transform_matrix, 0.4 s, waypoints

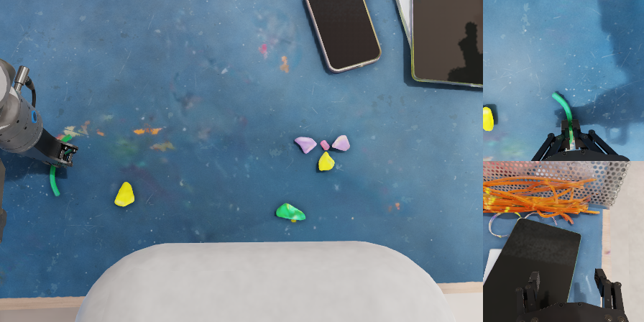R 474 -324 112, 79 23 -57, 27 -96 -1, 72. L 254 294 11, -8 2 -100, 25 97 0, 5. Camera 125 10 858, 15 5 -99, 2 -100 -4
right matrix: 0.551 0.268 0.791 0.474 0.141 -0.963 0.228 -0.324 0.823 -0.014 -0.568 0.112; gripper: 0.072
left matrix: -0.965 0.251 -0.082 0.254 0.250 0.968 0.020 0.294 0.084 -0.001 -0.996 0.011; gripper: 0.005

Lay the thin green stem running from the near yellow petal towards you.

left matrix: -0.965 0.251 -0.080 0.254 0.251 0.968 0.020 0.296 0.083 -0.001 -0.997 0.011; gripper: 0.000
